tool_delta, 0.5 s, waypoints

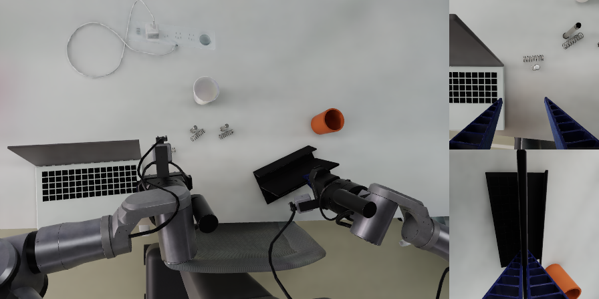R 461 811 18, -10 97 24, -41 -26 88, 7. L 33 788 24, -5 93 37, 99 0 12, 64. Camera 912, 25 96 12, 97 -25 0

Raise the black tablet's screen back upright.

R501518503524500500493 L500500500500500500501
